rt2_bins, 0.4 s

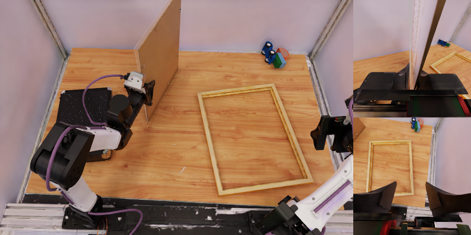R 209 -411 246, 84 6 -53, 8 -100 2, 89. L 433 130 190, 92 -37 9, -38 -93 0, 15. Camera -171 12 950, 51 3 -86, 2 -100 -2

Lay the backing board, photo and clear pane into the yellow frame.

0 128 128 128 128 129 126 6 119 132 124 136 149 128 215
